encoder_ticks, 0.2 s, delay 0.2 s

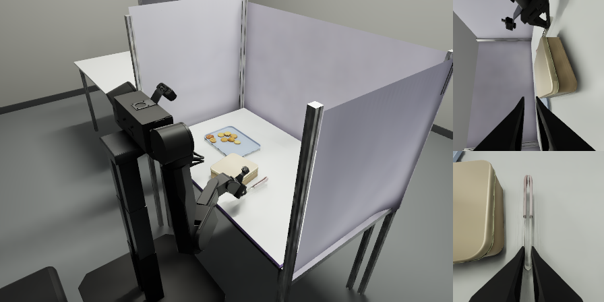R joints 4 17 31 -108 -10 -30 54, 364 -148 32, 68 6 -73, 7 -100 -1, 12. L joints 17 -49 -83 109 -61 23 -35, 292 94 110, 80 -59 -8, -7 3 -100, 18. Camera -396 -1059 1075, 49 67 -56, 81 -59 0
2089,2246,2402,816,1932,1706,2661,12,2242,1490,1104,3284,1354,2313,1648,18

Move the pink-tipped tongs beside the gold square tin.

2094,2247,2404,840,1923,1711,2640,34,2242,1490,1104,3284,1354,2313,1648,18
